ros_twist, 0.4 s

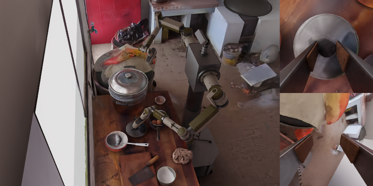R 273 -494 316, -27 -55 -79, -54 -59 60, 60. L 528 92 67, 24 -29 -93, -77 -63 0, 35. Camera 735 1571 1932, -11 -71 -70, -99 16 0

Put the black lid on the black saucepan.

right_twist: {linear: {x: 0.000, y: 0.000, z: 0.000}, angular: {x: 0.00, y: 0.00, z: 0.00}}
right_gripper: {position: 0.060}
left_twist: {linear: {x: -0.007, y: 0.009, z: 0.059}, angular: {x: 0.10, y: -0.11, z: -0.04}}
left_gripper: {position: 0.000}
